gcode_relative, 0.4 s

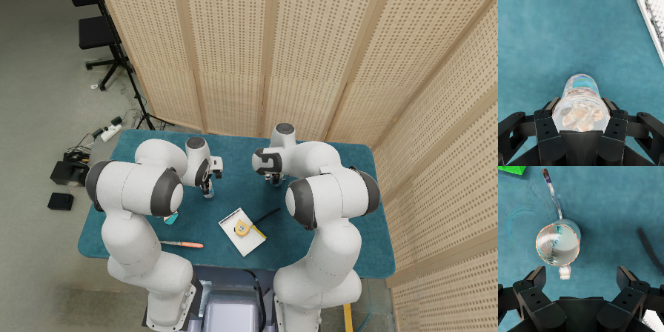R 509 -122 125, 0 3 -100, -100 -8 -1, 85. L 433 183 89, -1 -2 -100, -97 -23 1, 49. Camera -178 -43 1234, 54 3 -84, 9 -100 2

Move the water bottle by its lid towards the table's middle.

T1 G91 G1 X14.3 Y-5.9 Z-0.9 A0.0 B0.1 C1.4 S84.7
T2 G91 G1 X0.1 Y-0.6 Z-6.3 A0.0 B0.2 C0.0 S9.1
